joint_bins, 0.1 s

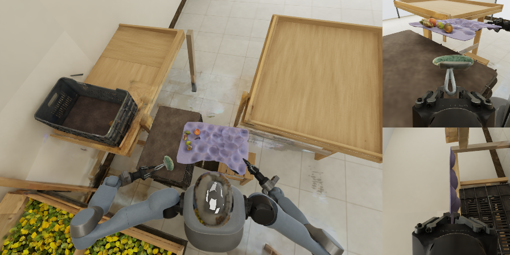R joints -113 35 28 108 118 -18 -50, 296 -208 336, 74 66 12, 2 16 -99, 5. L joints 18 32 64 -107 -64 -37 52, 215 388 361, 43 -72 -55, -86 -52 0, 26. Camera -1 -1 1552, 40 12 -91, 5 -99 -11

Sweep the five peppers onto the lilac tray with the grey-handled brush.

141 129 121 134 131 130 143 0 116 125 137 131 132 131 129 0
